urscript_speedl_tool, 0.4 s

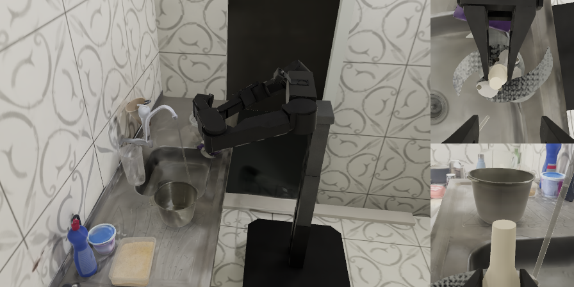R -39 1063 1609, -31 1 -95, -95 -5 31, 22. L -36 960 1575, 10 93 36, 96 0 -29, 38. Camera 1226, 0 56 83, 100 0 0

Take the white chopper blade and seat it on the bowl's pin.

speedl(in_tool([0.002, -0.017, 0.016, -0.01, 0.12, 0.08]), a=5) # right
rq_move(255) # right
speedl(in_tool([0.019, -0.005, 0.008, -0.01, 0.00, 0.02]), a=5) # left
rq_move(159) # left
